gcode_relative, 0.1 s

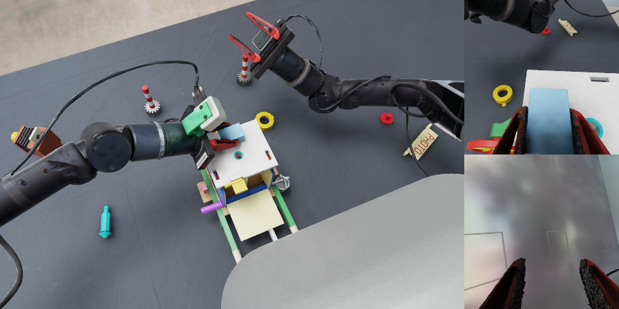R 580 -125 321, 52 63 58, -15 74 -66, 40. L 436 -32 223, -2 -87 -49, -100 2 1, 30. Camera 169 79 783, 37 -16 -91, -40 -92 0

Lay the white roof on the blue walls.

T1 G91 G1 X0.0 Y0.0 Z0.0 A0.0 B0.0 C0.0 S40.6
T2 G91 G1 X0.5 Y-0.7 Z-2.3 A0.0 B0.0 C0.0 S0.0
